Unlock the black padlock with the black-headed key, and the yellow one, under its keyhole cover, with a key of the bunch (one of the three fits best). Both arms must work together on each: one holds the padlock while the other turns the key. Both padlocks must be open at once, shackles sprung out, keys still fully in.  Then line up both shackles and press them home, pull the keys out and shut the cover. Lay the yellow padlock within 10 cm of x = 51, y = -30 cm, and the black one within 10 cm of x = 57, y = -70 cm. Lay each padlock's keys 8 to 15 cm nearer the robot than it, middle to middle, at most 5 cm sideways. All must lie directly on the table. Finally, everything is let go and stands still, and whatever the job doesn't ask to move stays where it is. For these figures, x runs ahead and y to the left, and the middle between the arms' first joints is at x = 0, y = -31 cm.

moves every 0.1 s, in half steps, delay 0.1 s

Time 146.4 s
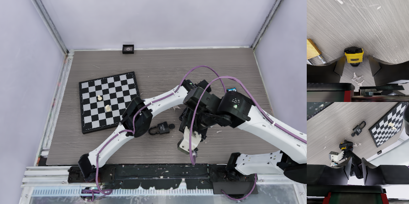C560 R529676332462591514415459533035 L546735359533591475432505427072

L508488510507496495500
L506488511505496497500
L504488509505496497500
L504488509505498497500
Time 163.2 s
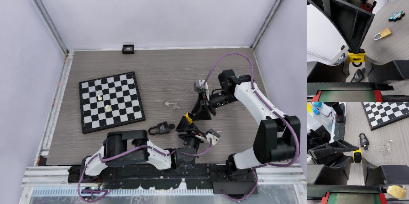C560 R537695347412546488500526597036 L535701346526497596572568483044

hold
hold
hold
hold
R500500500500500500464
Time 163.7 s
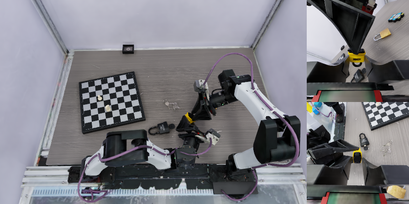C560 R537695347412546488500526597036 L535700346526497596572567483044

R500500500500500500464
R500500498498500500477
R500500498498500500479
R500500498498500500479
R500500498498500500479
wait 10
L498502500501502504490
L498502500501502506490
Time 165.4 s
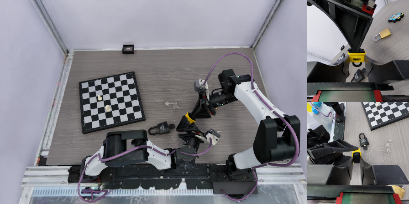C560 R537695348412546488500525597022 L535700346526497596572567483044

R500500498501500496490 L496502499501504516490
R500500498501498494490 L494502499501506525490
R502498498500498492490 L490502500501510539490
R502500500500498488490 L486504499501512549490
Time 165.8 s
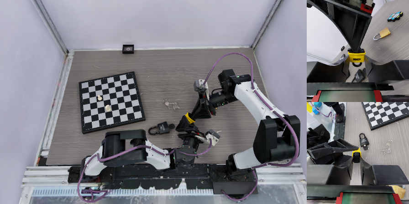C560 R537695347412546488500526597023 L535700346529497596569570481044

R504502503503498486490 L484506499501512557490
R505506505503496482490 L482512501500512563490
R507510505504496480490 L484514501501514567490
R507512505504496478490 L484516501501514569490
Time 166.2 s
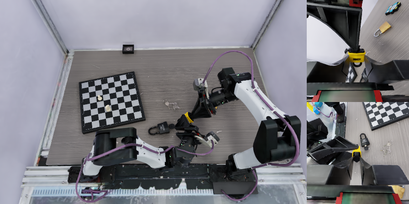C560 R537693347414548486500527596023 L533698346536505593550583476044

R507514505504496478490 L481516503501514569490
R507514505504496478490 L481516503501514571490
R507514505504496478490 L481512503503514572490
R505512507504496480490 L479510504503514572490
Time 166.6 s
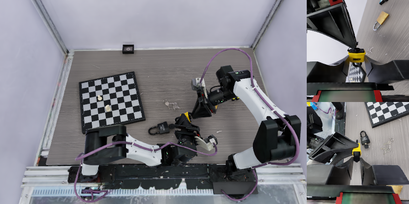C560 R537693347417554485500527596023 L531698346540515590525593473044

R505512507504496480490 L481508505503514570490
R505510507504496480490 L481506505503514570490
R507510505504496480490 L483504503503514570490
R509508506504496480490 L485502503503514572490
